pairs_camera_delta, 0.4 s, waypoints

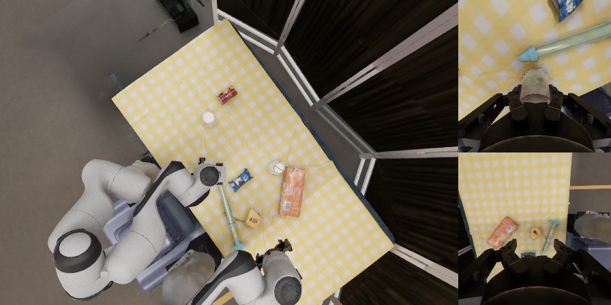R 147 353 973, 1 5 100, -84 55 -2, 85. L -132 93 1233, -20 4 98, -1 100 -4, 60. Camera 1297, 0 -5 -100

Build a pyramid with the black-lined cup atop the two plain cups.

L: position x=-1 y=-2 z=-33 rotation rx=+0.9 ry=+0.8 rz=-5.1 grip=-1
